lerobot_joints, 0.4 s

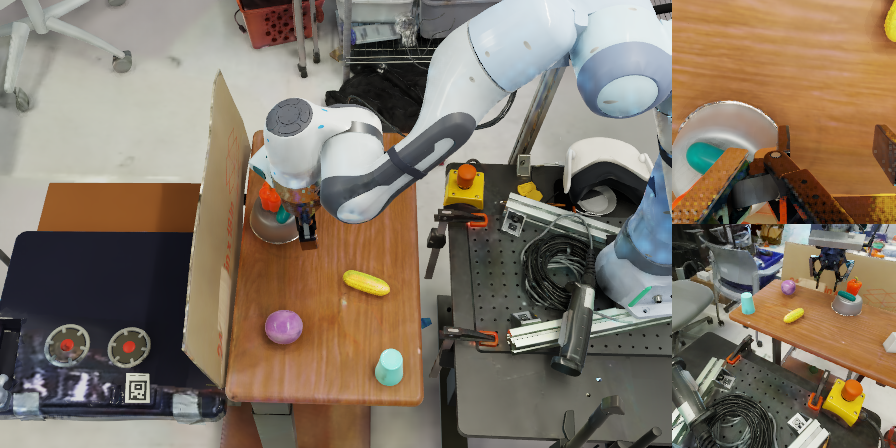R joints -6 27 8 -109 -9 133 -4, 620 5 95, -5 -5 -100, -18 98 -4, 57. Camera 517 695 1250, 4 -52 -85, -100 -8 0
{"j1.pos": -6.2, "j2.pos": 26.9, "j3.pos": 8.0, "j4.pos": -108.7, "j5.pos": -8.7, "j6.pos": 132.5, "j7.pos": -3.7, "grip.pos": 65}

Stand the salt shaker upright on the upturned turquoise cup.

{"j1.pos": -12.4, "j2.pos": 21.7, "j3.pos": 8.2, "j4.pos": -115.8, "j5.pos": -6.2, "j6.pos": 136.9, "j7.pos": -15.8, "grip.pos": 64}
